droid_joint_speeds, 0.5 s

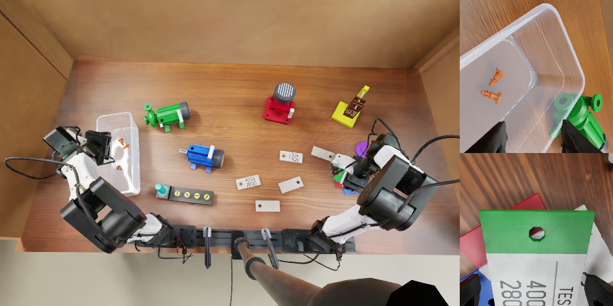R joints -34 101 52 -41 1 -98, 226 -408 21, 0 -1 -100, 89 -46 0, 74. L joints 48 85 52 -22 28 -33, 302 469 143, 69 7 -73, 70 -32 63, 37. Camera -37 23 930, 36 2 -93, 4 -100 -1

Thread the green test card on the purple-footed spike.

[0.02, 0.02, 0.02, -0.02, 0.01, 0.00, 0.27, 0.00, 0.00, 0.00, 0.00, 0.00, 0.00, 0.60]
